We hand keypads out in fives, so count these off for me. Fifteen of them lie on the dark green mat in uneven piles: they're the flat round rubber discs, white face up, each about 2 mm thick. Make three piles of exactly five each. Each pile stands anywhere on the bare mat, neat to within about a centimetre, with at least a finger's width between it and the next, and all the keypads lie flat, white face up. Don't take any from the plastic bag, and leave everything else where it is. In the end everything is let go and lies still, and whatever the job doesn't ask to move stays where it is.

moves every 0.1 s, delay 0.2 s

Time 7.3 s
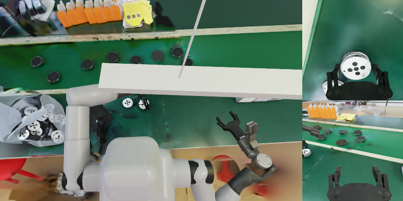C569 R596726316462525589592501539072e569734203 L490775347500600500548500412072e432667313

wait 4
L500500500500500500485
L500500500500500500485
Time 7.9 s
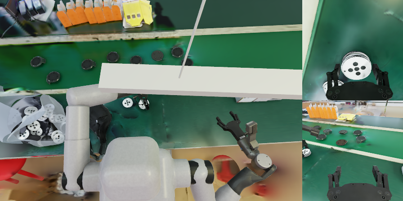C569 R596726316462525589592501539072e569734203 L490775347500600500548500412072e432667313

L500500500500500500490
hold
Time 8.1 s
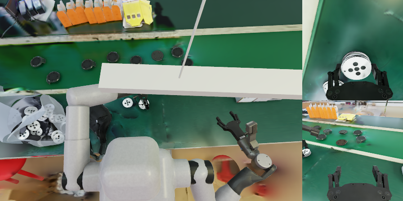C569 R596726316462525589592501539072e569734203 L490775347500600500548500412065e432667313

hold
hold
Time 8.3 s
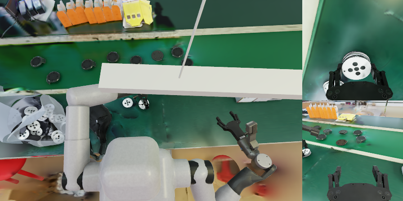C569 R596726316462525589592501539072e569734203 L490775348500600501548500412062e432667313

L500494500500500500506
L500488500
L499477494
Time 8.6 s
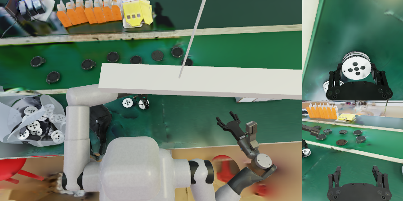C569 R596726316462525589592501539072e569734203 L490775348500600501548500412062e432666312

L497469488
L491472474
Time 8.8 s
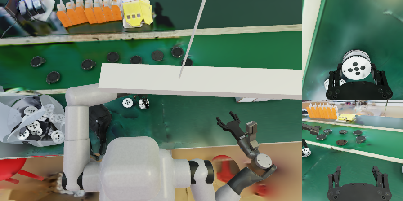C569 R596726316462525589592501539072e569734203 L490771346500600500548500412061e431663312

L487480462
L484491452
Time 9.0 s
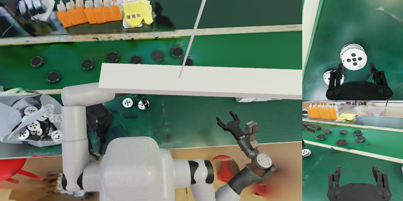C569 R596726316462525589592501539072e569734203 L489765342501600501549500413058e428658310

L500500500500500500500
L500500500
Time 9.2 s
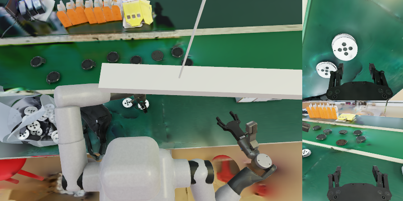C569 R596726316462525589592501539072e569734203 L487763335501600500548500413058e426655309

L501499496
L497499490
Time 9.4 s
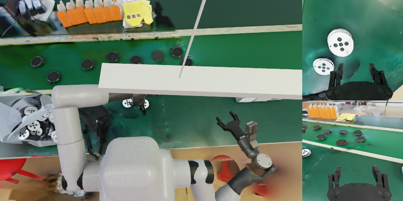C569 R596726316462525589592501539072e569734203 L488763335501600501549500413058e425653308

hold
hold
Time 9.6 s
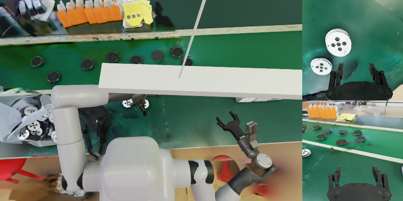C569 R596726316462525589592501539072e569734203 L487763333501600500548500413058e425653308

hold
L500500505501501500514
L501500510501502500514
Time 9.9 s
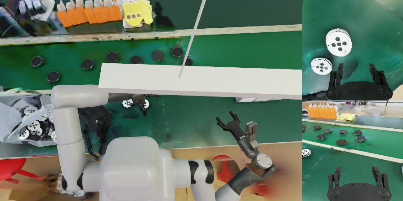C569 R596726316462525589592501539072e569734203 L487763333501600500548500413058e425653308

L503500511499507500510
L504500512499512500500
